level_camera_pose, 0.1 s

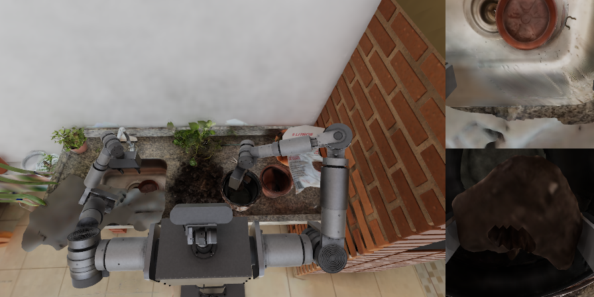R 92 1085 494, -6 99 -9, -45 -11 -88, 60. L -462 1132 580, 2 100 -3, 100 -2 3, 80. Camera 1433, 2 84 54, 100 -2 0
R523771374494599491455489412060 L384783395502600497600498503080

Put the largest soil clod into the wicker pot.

R526786370493599486461484409020
